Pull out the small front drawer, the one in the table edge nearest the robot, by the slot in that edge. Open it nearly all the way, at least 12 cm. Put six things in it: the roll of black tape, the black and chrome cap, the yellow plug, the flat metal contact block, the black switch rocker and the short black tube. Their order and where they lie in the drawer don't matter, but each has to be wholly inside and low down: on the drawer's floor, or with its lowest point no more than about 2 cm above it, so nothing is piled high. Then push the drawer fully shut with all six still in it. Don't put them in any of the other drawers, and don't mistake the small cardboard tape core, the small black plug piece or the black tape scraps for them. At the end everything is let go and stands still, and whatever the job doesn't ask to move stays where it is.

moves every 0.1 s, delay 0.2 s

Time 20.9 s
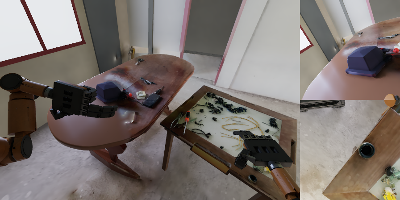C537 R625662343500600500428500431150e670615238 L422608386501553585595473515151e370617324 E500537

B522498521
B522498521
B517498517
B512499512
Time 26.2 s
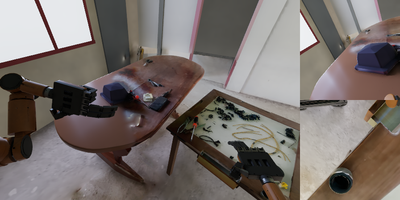C537 R620678334500600500428500430150e666617234 L423608385502553585595473515151e370617323 E500537

R490500490
R490501490
R490501490
R490500490
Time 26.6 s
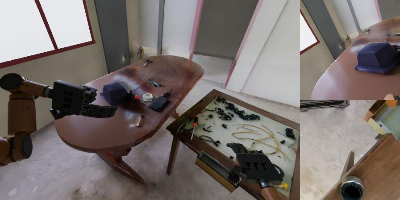C537 R616678329500600500428500430150e663618231 L423608385502553585595473515151e370617323 E500537

R490500490
R491500490
R491501490
R490501490
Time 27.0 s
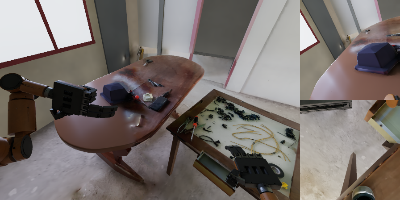C537 R612678325500600500428500430150e660618229 L423608385502553585595473515151e370617323 E500537

R490500490
R494500494
R493500494
R491500491
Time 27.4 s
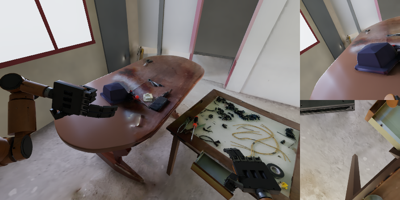C537 R608678322500600500428500430150e658619227 L423609385502553585595473515151e370617323 E500537

R490501490
R491501491
R491500491
R491500491
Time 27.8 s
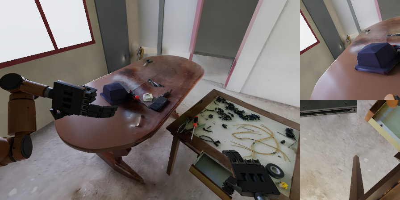C537 R604678318500600500428500430150e655619226 L423608385502553585595473515151e370617323 E500537

R493500493
R495500495e500503505
R498494498e504501506
R500488501
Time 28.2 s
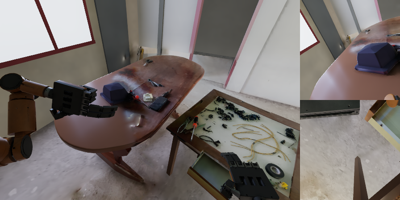C537 R601678315499600500428500431150e653619224 L423609385502553585595473515151e370617323 E500537

R505474505
R508461508
R512455511500500500460
R514451514500500500460
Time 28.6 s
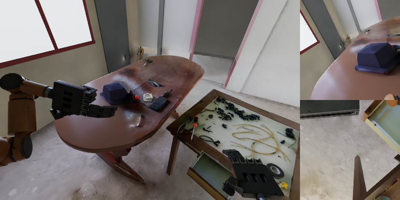C537 R602669316500600500428500430150e655618225 L423609385502553585595473515151e370617323 E500537

R508473508500500501485
R502494502500500501486
R500500500
hold
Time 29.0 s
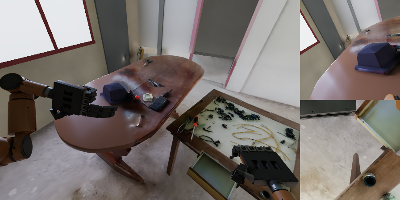C537 R607655320500600500429500430096e658615223 L423609385502553585595473515151e370617323 E500537

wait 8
R500501500e502500501
R501502501501498500500e507498503
R503505502503496499500e514496506
R506508502504495498500e519494511
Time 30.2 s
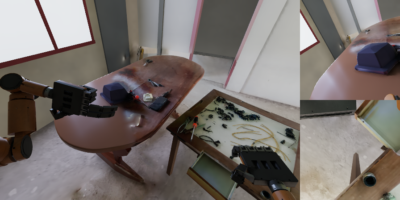C537 R606655320499600500429500429096e660615224 L423609385502553585595473515151e370617323 E500537

R508510503504494498500e524492514
R510511503504492497500e528489518
R513513503505490497500e532485521
R516514504505489497500e533481523
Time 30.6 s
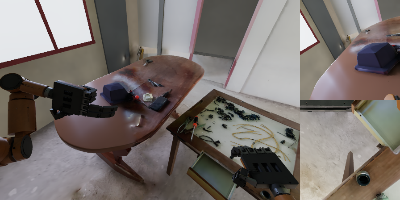C537 R609659321502600507437506423096e670611230 L423609385502553585595473515151e370617323 E500537

R521515504505488497500e533478526
R524514505504487497500e534474530
R528513505503486495500e532470532
R531511506502485495500e529467532
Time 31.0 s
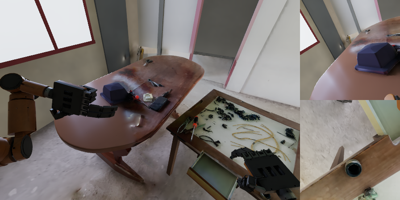C537 R617666323502599514452513413096e684601240 L423609385502553585595473515151e370617323 E500537

R534510507501484496500e526464533
R537507508500485496500e522462534
R540504509499486494500e518461534
R540501509498486494500e514460533
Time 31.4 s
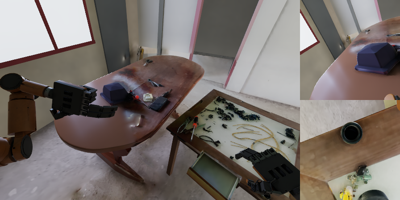C537 R631670325503599516474516405097e695586254 L423609385502553585595473515151e370617323 E500537

R539498510497487494500e510462530
R538495511496488494500e506463528
R536492512496490495500e503465525
R532490511497492495500e500469522
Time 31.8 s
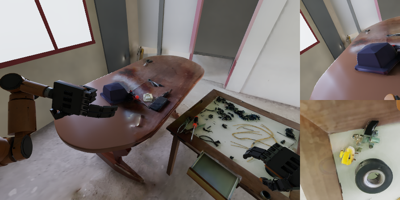C537 R645670328506599512492513401097e700572266 L423609385502553585595473515151e370617323 E500537

R527490510497493495500e499473519
R522491508497494496500e498478515
R516493507498496497500e498484510
R509496504499498498500e499491505
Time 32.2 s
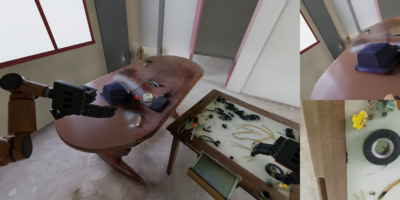C537 R658666332511599507504507400097e701560275 L423609385502553585595473515151e370617323 E500537

R504498502e500496502
hold
hold
hold
